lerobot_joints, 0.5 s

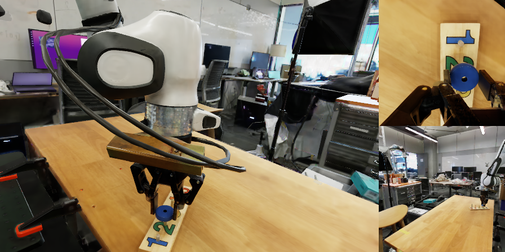R joints -47 13 12 -152 -10 164 -58, 351 -228 49, -1 0 -100, -54 84 1, 37. Camera 124 -507 340, 67 68 -31, 73 -68 8
{"j1.pos": -47.0, "j2.pos": 13.1, "j3.pos": 12.2, "j4.pos": -151.5, "j5.pos": -10.5, "j6.pos": 164.0, "j7.pos": -57.9, "grip.pos": 45}

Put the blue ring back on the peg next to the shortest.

{"j1.pos": -47.0, "j2.pos": 13.6, "j3.pos": 12.1, "j4.pos": -151.2, "j5.pos": -10.6, "j6.pos": 164.6, "j7.pos": -57.8, "grip.pos": 24}
